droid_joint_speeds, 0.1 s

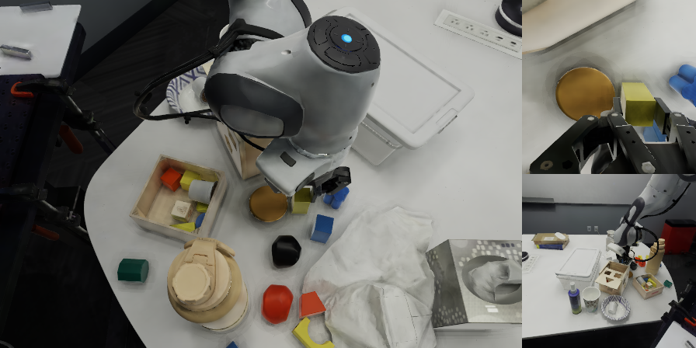R joints 0 55 -7 -101 14 155 77, 616 -86 55, -1 0 -100, 100 -9 -1, 39. Camera 530 -327 612, 2 46 -89, 100 -6 0

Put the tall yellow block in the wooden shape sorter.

[-0.02, -0.01, 0.01, -0.01, 0.01, 0.01, -0.02, 1.00]
